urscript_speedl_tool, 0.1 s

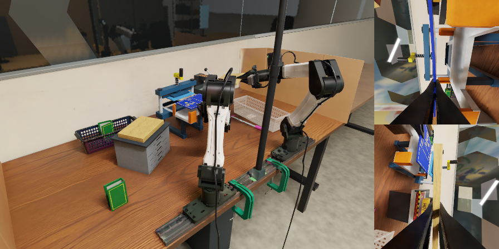R 257 356 1148, -95 21 24, -20 -98 5, 9. L 53 450 1035, -55 2 84, 2 100 -2, 3. Camera 646, 0 47 88, 100 1 0

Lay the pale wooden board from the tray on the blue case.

speedl(in_tool([0.000, 0.000, 0.000, 0.00, 0.00, 0.00]), a=5) # right
rq_move(255) # right
speedl(in_tool([-0.001, 0.033, 0.002, 0.00, 0.00, 0.00]), a=5) # left
rq_move(255) # left
